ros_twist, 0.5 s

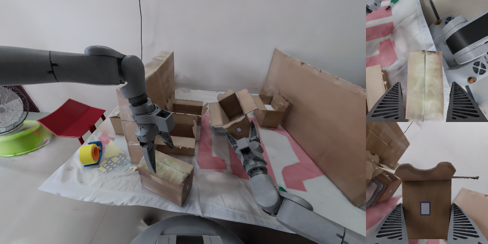R 591 -250 204, 100 -3 0, -3 -81 59, 114. L 408 101 209, -11 -23 -97, -90 44 0, 119. Base. Camera 45 26 669, 79 0 -62, 1 -100 1

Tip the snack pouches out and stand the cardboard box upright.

right_twist: {linear: {x: -0.042, y: 0.015, z: -0.015}, angular: {x: 0.37, y: -0.01, z: 0.00}}
right_gripper: {position: 0.077}
left_twist: {linear: {x: 0.000, y: 0.000, z: 0.000}, angular: {x: 0.00, y: 0.00, z: 0.00}}
left_gripper: {position: 0.119}
cmd_vel: {linear: {x: 0.000, y: 0.000}, angular: {z: 0.000}}
